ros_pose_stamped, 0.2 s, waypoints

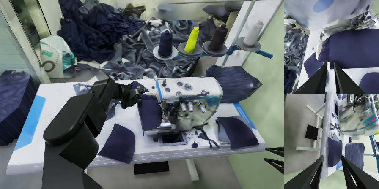R 328 -413 82, 63 61 -48, 58 4 81, 47. L 628 102 135, 24 -73 -64, -93 1 -36, 17. Camera 121 178 739, 66 -11 -74, -12 -99 5
right_pose: {position: {x: 0.3281, y: -0.4130, z: 0.0823}, orientation: {x: 0.480, y: 0.714, z: 0.499, w: 0.106}}
right_gripper: {position: 0.0472}
left_pose: {position: {x: 0.6275, y: 0.1021, z: 0.1351}, orientation: {x: 0.584, y: -0.693, z: 0.392, w: 0.156}}
left_gripper: {position: 0.0168}

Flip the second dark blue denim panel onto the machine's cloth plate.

right_pose: {position: {x: 0.3282, y: -0.4130, z: 0.0823}, orientation: {x: 0.480, y: 0.714, z: 0.498, w: 0.107}}
right_gripper: {position: 0.0477}
left_pose: {position: {x: 0.6262, y: 0.1035, z: 0.1342}, orientation: {x: 0.585, y: -0.693, z: 0.392, w: 0.155}}
left_gripper: {position: 0.0176}
